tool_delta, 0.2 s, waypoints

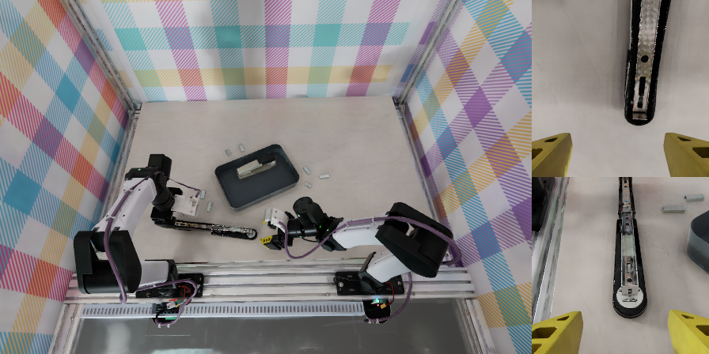R -15 888 315, -88 47 9, 11 3 99, 54. L -308 876 373, 0 100 4, -10 4 -99, 60. Camera 951, -1 87 50, 100 1 0

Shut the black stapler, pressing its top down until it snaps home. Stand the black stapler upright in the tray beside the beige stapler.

R511501500499504498501 L496516504494501503501
